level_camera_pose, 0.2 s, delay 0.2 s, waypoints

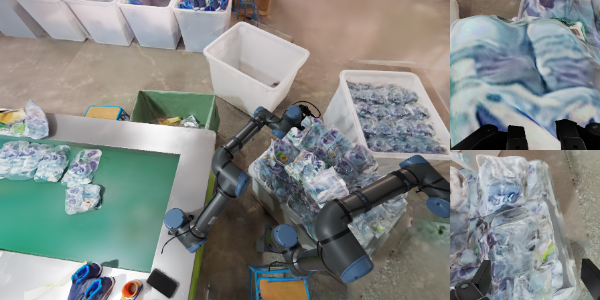R 915 938 249, 23 97 12, 46 0 -89, 88. L 473 1136 800, 36 88 32, 65 2 -76, 25. Camera 1428, 0 88 48, 100 0 0
R729734312523597512546500411088 L618784450536588532565502424025

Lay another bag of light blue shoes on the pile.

R729735312523597512546500411088 L626784442537587532565501424000
